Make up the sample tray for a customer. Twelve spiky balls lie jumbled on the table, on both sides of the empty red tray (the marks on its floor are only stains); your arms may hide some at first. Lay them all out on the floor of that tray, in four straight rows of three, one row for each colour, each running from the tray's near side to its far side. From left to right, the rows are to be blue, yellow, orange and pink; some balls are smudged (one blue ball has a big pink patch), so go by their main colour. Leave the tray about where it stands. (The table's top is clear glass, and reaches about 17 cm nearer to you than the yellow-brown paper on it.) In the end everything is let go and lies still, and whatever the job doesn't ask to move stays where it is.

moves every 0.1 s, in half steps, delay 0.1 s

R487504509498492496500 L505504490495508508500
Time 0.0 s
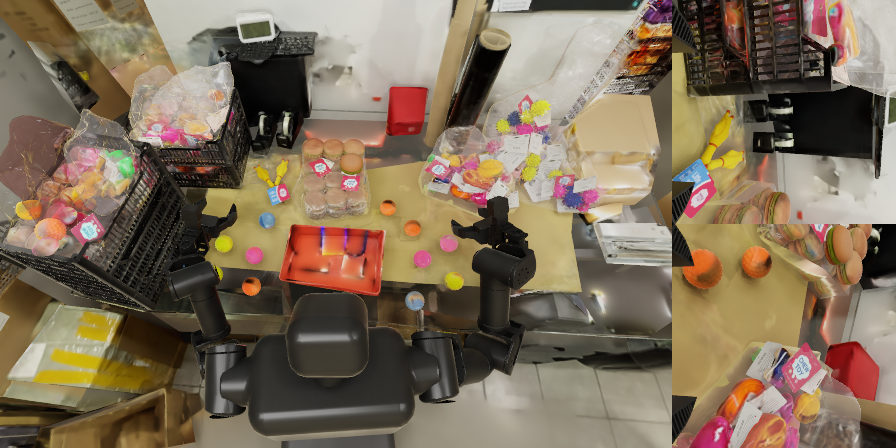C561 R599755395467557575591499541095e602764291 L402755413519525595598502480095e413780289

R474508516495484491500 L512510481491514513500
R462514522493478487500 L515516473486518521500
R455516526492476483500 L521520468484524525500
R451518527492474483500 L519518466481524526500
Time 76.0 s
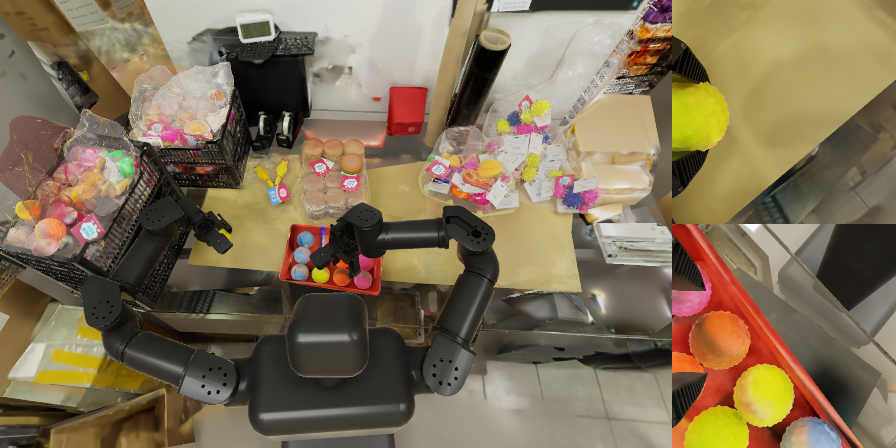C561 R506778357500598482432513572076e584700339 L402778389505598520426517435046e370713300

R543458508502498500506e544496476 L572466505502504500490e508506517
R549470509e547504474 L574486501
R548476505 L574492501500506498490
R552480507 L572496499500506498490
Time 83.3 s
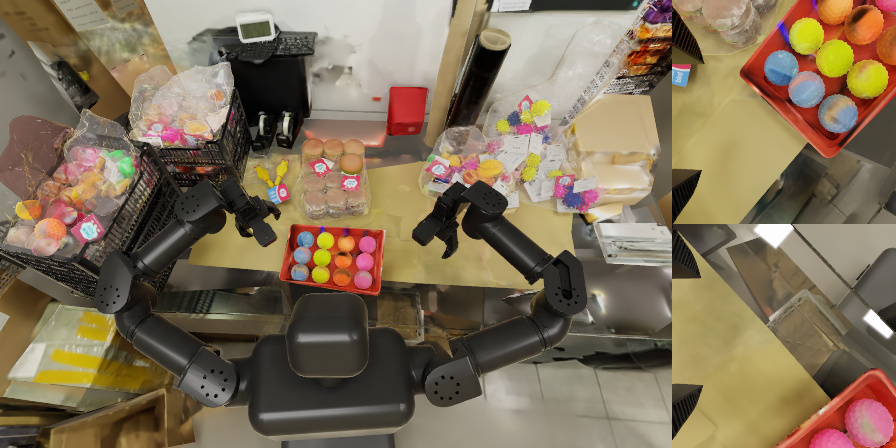C561 R573762366500599483432512572082e619698304 L442746380508598519417517447082e377706311

hold
hold
hold
hold
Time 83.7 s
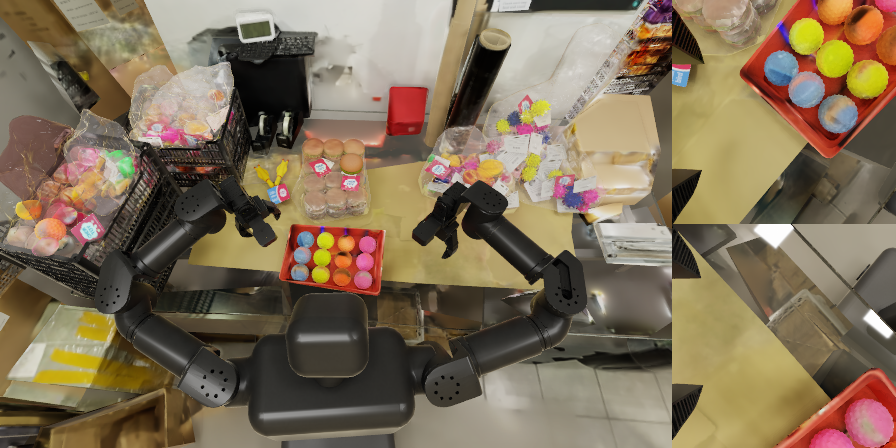C561 R573762366500599483432512572082e619698304 L442746380508598519417517447082e377706311

hold
hold
hold
hold
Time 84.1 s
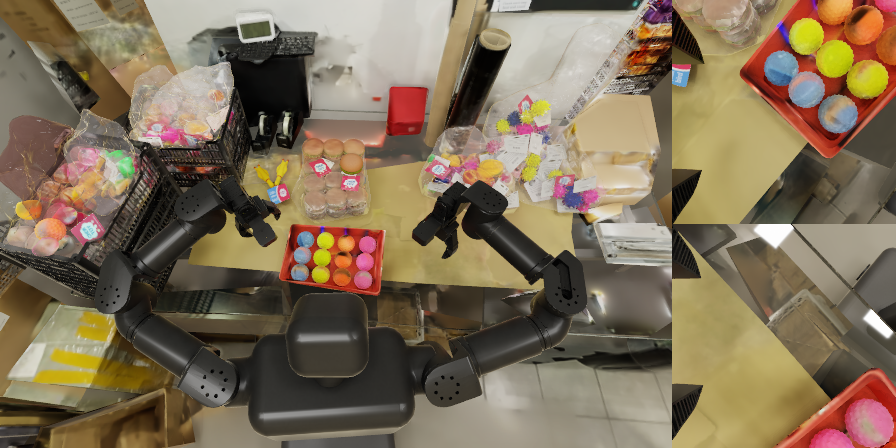C561 R573762366500599483432512572082e619698304 L442746380508598519417517447082e377706311

done
